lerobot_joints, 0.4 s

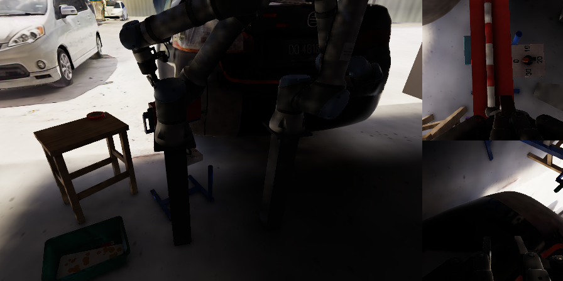R joints -154 -96 -144 -56 139 110, 174 -450 665, 55 59 -59, -11 75 65, 27. L joints -33 -54 -145 -80 75 128, 263 293 721, 13 -27 -95, -94 -35 -3, 0. Camera -888 276 1096, 85 -18 -49, -20 -98 0
{"right_j1.pos": -154.3, "right_j2.pos": -95.9, "right_j3.pos": -143.7, "right_j4.pos": -56.5, "right_j5.pos": 138.9, "right_j6.pos": 110.1, "right_grip.pos": 31, "left_j1.pos": -32.8, "left_j2.pos": -53.9, "left_j3.pos": -145.4, "left_j4.pos": -80.1, "left_j5.pos": 75.2, "left_j6.pos": 127.6, "left_grip.pos": 0}

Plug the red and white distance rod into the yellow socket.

{"right_j1.pos": -154.3, "right_j2.pos": -95.9, "right_j3.pos": -143.7, "right_j4.pos": -56.5, "right_j5.pos": 138.9, "right_j6.pos": 110.1, "right_grip.pos": 30, "left_j1.pos": -51.4, "left_j2.pos": -62.6, "left_j3.pos": -148.8, "left_j4.pos": -67.4, "left_j5.pos": 56.9, "left_j6.pos": 108.5, "left_grip.pos": 0}
